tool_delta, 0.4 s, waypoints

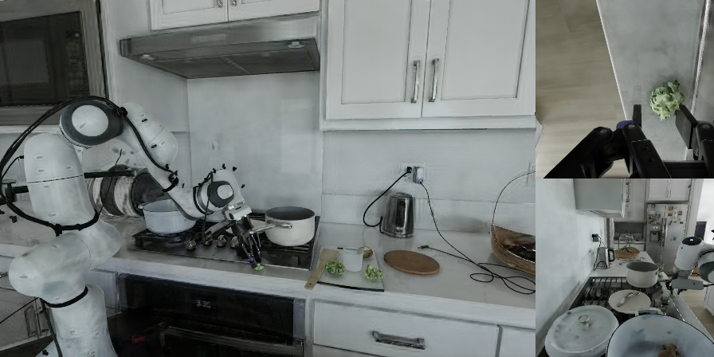R -46 451 918, 36 92 -17, 38 2 92, 34. Camera 476, 0 16 99, 100 1 0

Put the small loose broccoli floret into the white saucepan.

R503503509500500500495
